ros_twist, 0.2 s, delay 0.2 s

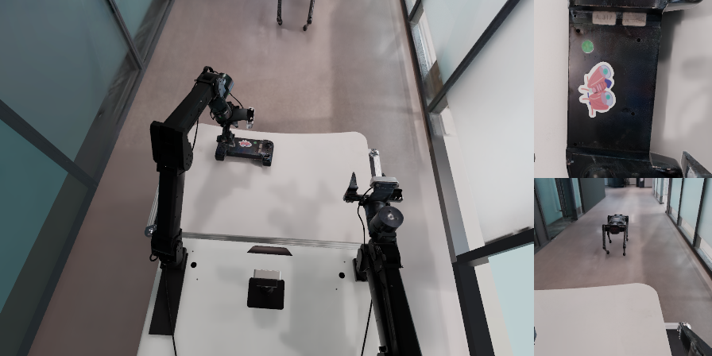R 249 -292 161, 100 3 -8, 2 -100 -4, 88. L 432 150 93, -6 -27 -96, -100 1 6, 88. Camera -174 5 920, 47 2 -88, 6 -100 1

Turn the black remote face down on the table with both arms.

right_twist: {linear: {x: 0.000, y: 0.000, z: 0.000}, angular: {x: 0.00, y: 0.00, z: 0.00}}
right_gripper: {position: 0.088}
left_twist: {linear: {x: 0.001, y: 0.001, z: 0.013}, angular: {x: 0.00, y: -0.02, z: 0.03}}
left_gripper: {position: 0.088}
